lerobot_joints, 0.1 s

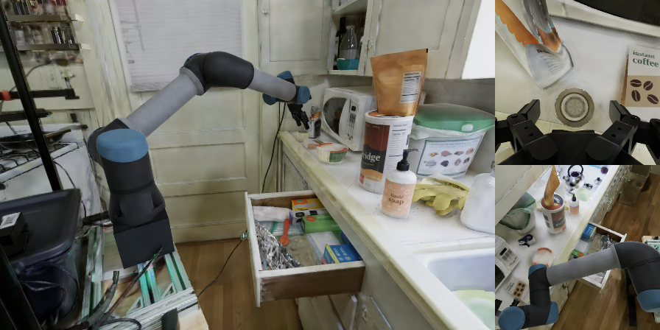R joints -165 -30 47 -129 -101 25, 874 318 79, 40 -9 -91, -22 -98 0, 85. Camera 11 -694 384, 42 83 -37, 88 -47 -4
{"j1.pos": -165.4, "j2.pos": -30.0, "j3.pos": 47.3, "j4.pos": -129.2, "j5.pos": -100.9, "j6.pos": 25.0, "grip.pos": 100}

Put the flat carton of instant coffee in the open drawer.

{"j1.pos": -165.5, "j2.pos": -31.0, "j3.pos": 46.7, "j4.pos": -128.0, "j5.pos": -100.9, "j6.pos": 25.0, "grip.pos": 100}
